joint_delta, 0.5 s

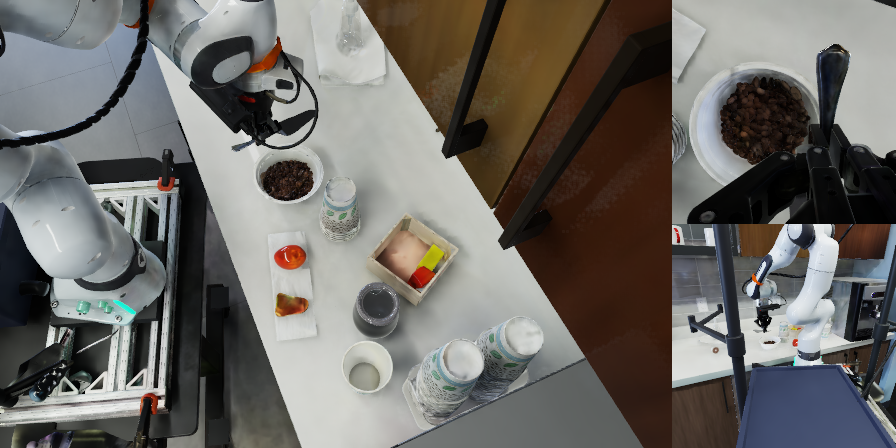R joints 29 -13 12 -154 3 135 1, 282 242 148, -8 -8 -99, -60 80 -2, 9. Camera 396 -418 1049, 3 45 -89, 100 -7 0

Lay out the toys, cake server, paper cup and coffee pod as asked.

R523702558588422673798491
